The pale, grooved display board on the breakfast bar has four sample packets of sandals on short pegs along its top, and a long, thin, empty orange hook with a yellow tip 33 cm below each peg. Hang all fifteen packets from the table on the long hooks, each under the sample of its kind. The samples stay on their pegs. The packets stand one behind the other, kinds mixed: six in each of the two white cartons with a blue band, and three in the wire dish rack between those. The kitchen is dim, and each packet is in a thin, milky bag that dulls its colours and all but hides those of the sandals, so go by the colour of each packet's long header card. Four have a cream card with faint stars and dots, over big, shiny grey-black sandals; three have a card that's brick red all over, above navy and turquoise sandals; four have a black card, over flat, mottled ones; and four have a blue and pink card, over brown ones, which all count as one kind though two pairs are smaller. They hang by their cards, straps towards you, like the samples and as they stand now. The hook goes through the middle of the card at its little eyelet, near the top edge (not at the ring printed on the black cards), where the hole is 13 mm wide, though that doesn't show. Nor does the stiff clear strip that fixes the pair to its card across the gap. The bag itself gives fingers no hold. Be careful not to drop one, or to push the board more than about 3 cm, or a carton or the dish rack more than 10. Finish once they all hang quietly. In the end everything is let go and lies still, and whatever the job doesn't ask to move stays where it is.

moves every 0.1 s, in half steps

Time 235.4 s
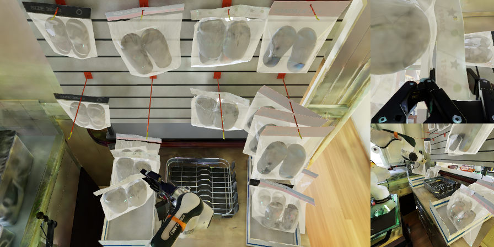C554 R456773384418504557499400506047e461731243

R524340508513492501490
R539332506511494503490
R538360504511498503490
R557374497511504503490
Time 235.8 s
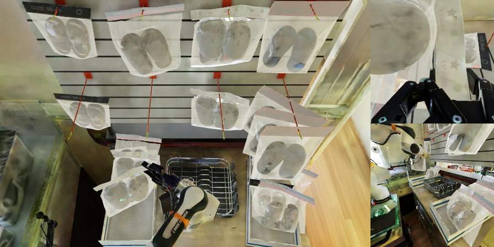C554 R460759385416503555499400505047e462731243

R575384491511508503490
R592394485511514503490
R600402480511518503490
R600410475512520500490
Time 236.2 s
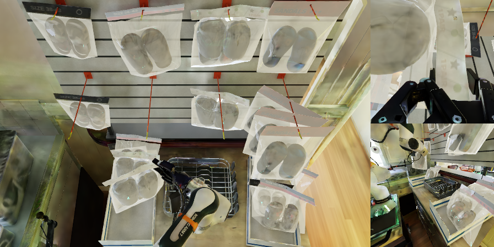C554 R473752384420503560500400505047e463730244

R598418472512520500490
R598424467512522500490
R598428465512522500490
R571434467510518501490
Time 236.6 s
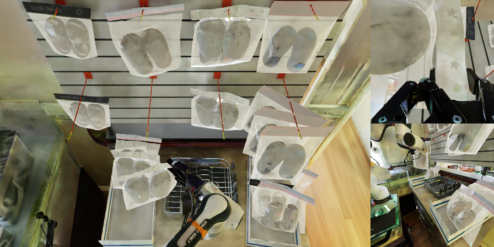C554 R487749382426503567500400505047e462731244

R571432467510518501490
R576432467512518500490
R589428465512520500490
R573430469512518500490
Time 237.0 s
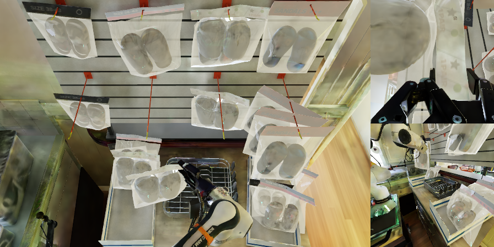C554 R498748380432504573500400505047e462731244

R574428471512518500490
R576426471511518498490
R590424470511520498490
R571426474511516498490
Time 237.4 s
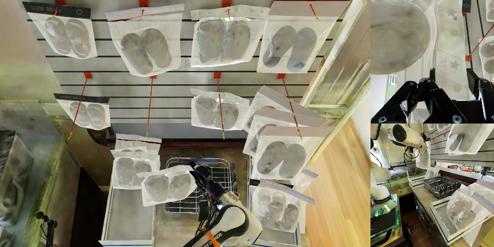C554 R510746378438504578501400505047e462731246

R574422479511516498490
R579418483511516498490
R592412485511516498490
R577416487512514500490
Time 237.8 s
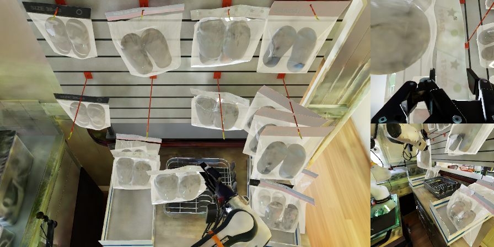C554 R520744376443504582500400505047e463730248

R584414490512514500490
R587414493512514500490
R600410494511516498490
R584414495511512498490
